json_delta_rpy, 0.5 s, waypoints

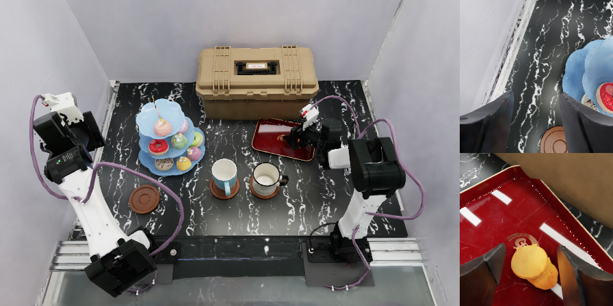R 429 -197 56, 75 59 -32, 62 -79 0, 56. L 277 443 286, 84 27 -48, 31 -95 1, 49. Camera -184 20 947, 51 2 -86, -1 -100 -3

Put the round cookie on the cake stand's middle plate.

{"right": {"position": {"x": -7.9, "y": -0.1, "z": -22.1}, "rotation": {"roll": -0.1, "pitch": 1.9, "yaw": -0.3}, "grip": 0.61}, "left": {"position": {"x": 0.1, "y": -0.1, "z": 0.0}, "rotation": {"roll": 0.0, "pitch": -0.1, "yaw": 0.0}, "grip": 0.55}}
